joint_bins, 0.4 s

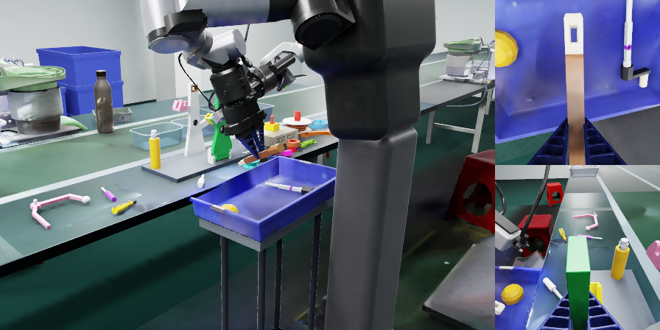R joints -80 -44 99 -72 -16 -42 -37, 405 77 178, -2 97 -25, 100 2 0, 12. L joints -62 73 -74 -128 91 65 30, 181 148 107, -24 -24 -94, -7 -96 26, 16. Camera -569 1004 473, 64 -69 -33, -73 -68 1

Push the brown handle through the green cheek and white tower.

128 128 128 128 128 128 128 0 113 116 129 118 118 141 100 0
